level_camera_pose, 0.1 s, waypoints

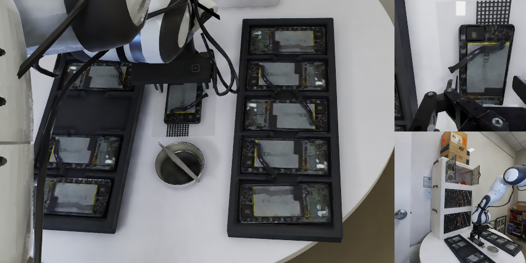R -128 853 657, 1 100 2, -100 1 6, 82. Camera 864, -10 83 54, 99 12 0
R468713414501600502400501506082

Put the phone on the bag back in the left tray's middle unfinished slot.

R468714413500600500400500506081
